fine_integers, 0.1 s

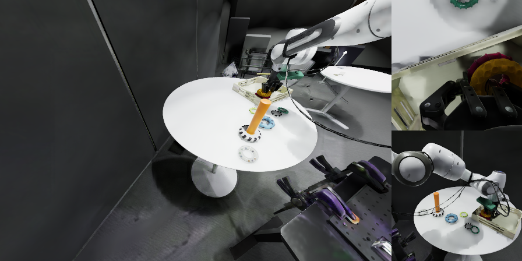R 735 -244 28, -2 0 -100, 27 96 0, 31. Camera 278 509 437, 63 -29 -72, -42 -91 1
73491,-24376,2753,-4294,-30939,-8,3056

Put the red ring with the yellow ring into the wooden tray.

74071,-24649,2381,-4250,-31139,11,0
